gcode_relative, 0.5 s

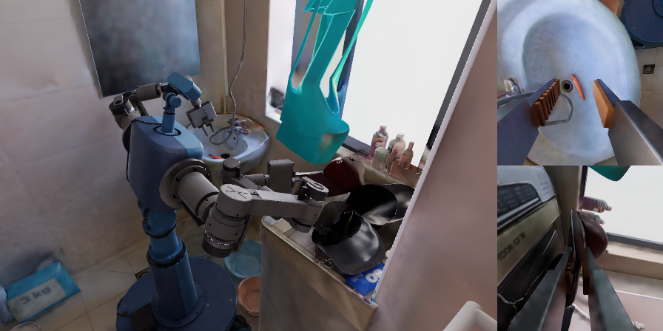R 436 -265 968, 91 -40 -6, 12 14 98, 7. L 401 410 880, 25 -18 -95, -96 7 -27, 33. Camera -282 -866 1640, 49 66 -56, 80 -60 0

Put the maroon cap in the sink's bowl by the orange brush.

T1 G91 G1 X-4.1 Y16.5 Z18.3 A9.8 B4.1 C1.9 S0.0
T2 G91 G1 X0.0 Y0.0 Z0.0 A0.0 B0.0 C0.0 S32.7
